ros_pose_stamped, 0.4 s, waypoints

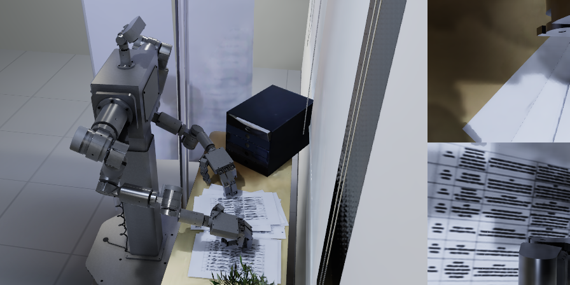R 419 -279 38, -12 23 -97, -89 41 21, 91, tips -59 -42 149, -89 -149 147, -59 -159 143, -6 -90 63. L 350 60 27, -15 2 -99, 87 -48 -14, 95, tips -60 62 142, -80 166 130, -60 197 128, -11 105 32. Camera 491 -1561 1374, -8 82 -56, 99 10 0
right_pose: {position: {x: 0.4187, y: -0.2791, z: 0.0384}, orientation: {x: -0.527, y: 0.840, z: 0.130, w: 0.010}}
right_gripper: {position: 0.0910}
right_thumb: {thumb_x: -0.0594, thumb_y: -0.0420, thumb_z: 0.1487}
right_index: {index_x: -0.0890, index_y: -0.1494, index_z: 0.1472}
right_middle: {middle_x: -0.0592, middle_y: -0.1595, middle_z: 0.1431}
right_ring: {ring_x: -0.0057, ring_y: -0.0899, ring_z: 0.0634}
left_pose: {position: {x: 0.3504, y: 0.0601, z: 0.0275}, orientation: {x: -0.858, y: -0.508, z: 0.062, w: 0.046}}
left_gripper: {position: 0.0949}
left_thumb: {thumb_x: -0.0598, thumb_y: 0.0624, thumb_z: 0.1415}
left_index: {index_x: -0.0797, index_y: 0.1664, index_z: 0.1304}
left_middle: {middle_x: -0.0601, middle_y: 0.1966, middle_z: 0.1278}
left_ring: {ring_x: -0.0111, ring_y: 0.1047, ring_z: 0.0320}

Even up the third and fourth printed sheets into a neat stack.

right_pose: {position: {x: 0.4245, y: -0.2728, z: 0.0378}, orientation: {x: -0.529, y: 0.839, z: 0.126, w: 0.008}}
right_gripper: {position: 0.0961}
right_thumb: {thumb_x: -0.0594, thumb_y: -0.0427, thumb_z: 0.1485}
right_index: {index_x: -0.0887, index_y: -0.1490, index_z: 0.1471}
right_middle: {middle_x: -0.0587, middle_y: -0.1586, middle_z: 0.1429}
right_ring: {ring_x: -0.0057, ring_y: -0.0900, ring_z: 0.0638}
left_pose: {position: {x: 0.3503, y: 0.0602, z: 0.0274}, orientation: {x: -0.859, y: -0.507, z: 0.063, w: 0.047}}
left_gripper: {position: 0.0956}
left_thumb: {thumb_x: -0.0597, thumb_y: 0.0628, thumb_z: 0.1413}
left_middle: {middle_x: -0.0605, middle_y: 0.1974, middle_z: 0.1276}
left_ring: {ring_x: -0.0111, ring_y: 0.1047, ring_z: 0.0323}
